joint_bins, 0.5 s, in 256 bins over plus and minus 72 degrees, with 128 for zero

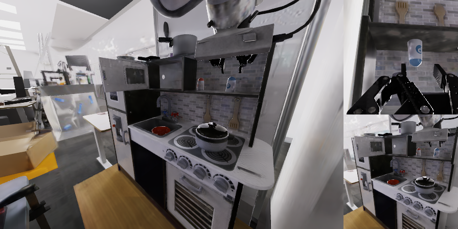R joints -57 22 35 -102 51 161 -78, 723 -324 362, 81 7 -58, -8 100 0, 48. Camera 281 -414 324, 75 60 -29, 62 -78 -1

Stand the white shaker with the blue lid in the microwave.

141 143 122 141 120 134 133 141
